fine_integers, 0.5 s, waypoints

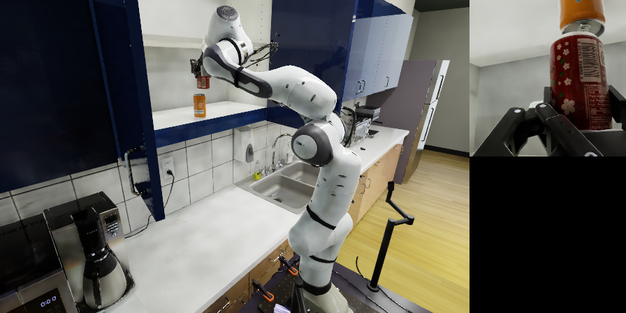R 610 -10 833, 77 -30 -57, 36 93 0, 58. Camera -258 683 888, 65 -67 -37, -72 -70 0
61036,-996,83346,4011,21428,-2111,5761

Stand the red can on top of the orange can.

63400,-399,82305,3805,21538,-1963,1690
